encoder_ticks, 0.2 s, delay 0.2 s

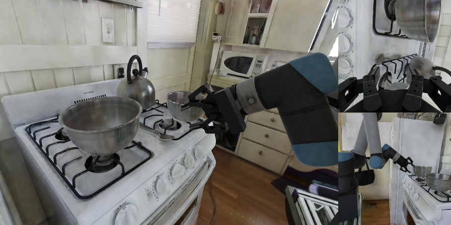R joints -205 -69 150 -226 -82 -101, 496 -47 135, 79 -22 -57, 57 -7 82, 50. Camera 406 381 340, 31 -86 -41, -93 -37 6
-286,1259,3758,-519,1113,903,50

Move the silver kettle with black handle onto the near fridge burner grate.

-306,1201,3726,-421,1137,888,50
